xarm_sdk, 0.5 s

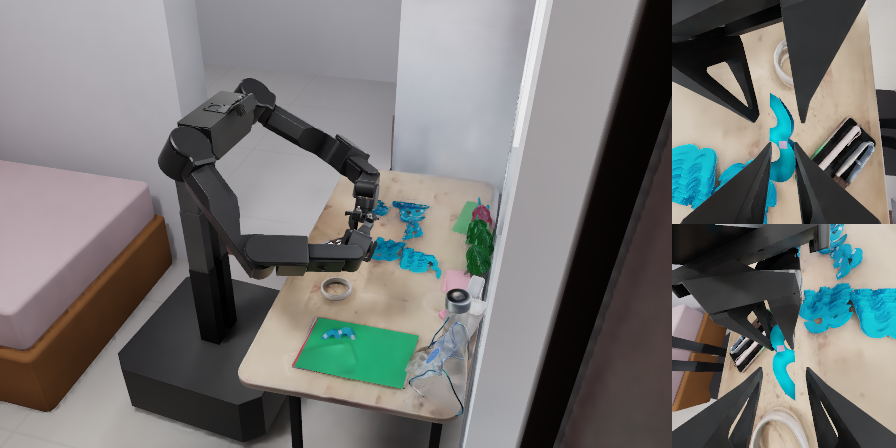R 466 -41 106, -25 71 -66, 95 6 -30, 49. L 455 4 97, 2 -50 -87, -100 -6 1, 25. Camera 909 -1467 1216, -28 78 -56, 94 34 0
right.set_servo_cartesian([465.7, -40.6, 106.1, -155.3, -43.3, 76.0])
right.set_gripper_position(417)
left.set_servo_cartesian([455.2, 4.4, 97.4, 179.2, -30.0, -86.0])
left.set_gripper_position(212)

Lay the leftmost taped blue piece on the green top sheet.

right.set_servo_cartesian([460.2, -29.8, 95.0, -154.3, -43.7, 74.8])
right.set_gripper_position(429)
left.set_servo_cartesian([455.2, 4.4, 97.5, 179.2, -30.0, -86.0])
left.set_gripper_position(173)
